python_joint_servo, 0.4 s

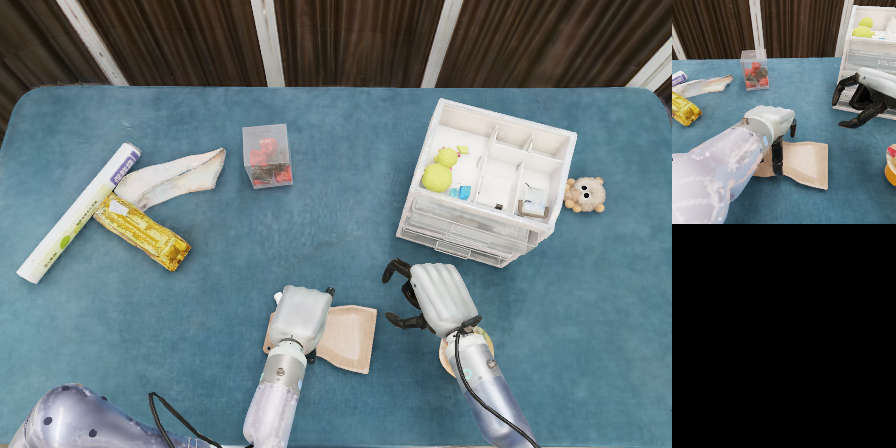R joints 33 -94 14 -97 -59 61 -21, 397 -100 115, 1 82 -58, 97 12 20, 45, tips -25 94 122, -39 131 139, -37 82 86, -50 86 73, -62 84 60. L joints -67 -120 -16 -88 13 81 54, 353 9 34, -11 -29 -95, 97 -24 -3, 98, tips 8 75 137, 21 158 140, 25 85 86, 40 87 72, 54 84 62. Camera 232 -14 857, 36 0 -93, 4 -100 1
right.servo_j([0.569, -1.640, 0.252, -1.686, -1.027, 1.060, -0.375])
right.gripper.move(0.045)
right.move_thumb(-0.025, 0.094, 0.122)
right.move_index(-0.039, 0.131, 0.139)
right.move_middle(-0.037, 0.082, 0.086)
right.move_ring(-0.050, 0.086, 0.073)
right.move_little(-0.062, 0.084, 0.060)
left.servo_j([-1.167, -2.090, -0.283, -1.528, 0.234, 1.420, 0.949])
left.gripper.move(0.098)
left.move_thumb(0.008, 0.075, 0.137)
left.move_index(0.021, 0.158, 0.140)
left.move_middle(0.025, 0.085, 0.086)
left.move_ring(0.040, 0.087, 0.072)
left.move_little(0.054, 0.084, 0.062)

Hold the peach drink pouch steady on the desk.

right.gripper.move(0.043)
left.servo_j([-1.199, -2.109, -0.242, -1.467, 0.219, 1.392, 0.885])
left.gripper.move(0.103)
